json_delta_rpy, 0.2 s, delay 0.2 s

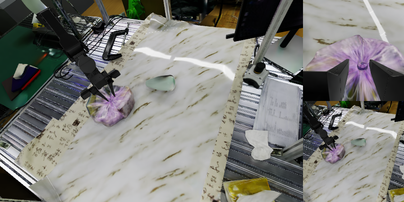R -472 67 115, -52 8 -85, 13 99 1, 32. Camera -968 161 686, 48 -28 -83, -71 -68 -18

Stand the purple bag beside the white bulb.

{"arm": {"position": {"x": -0.3, "y": 3.2, "z": -0.3}}}
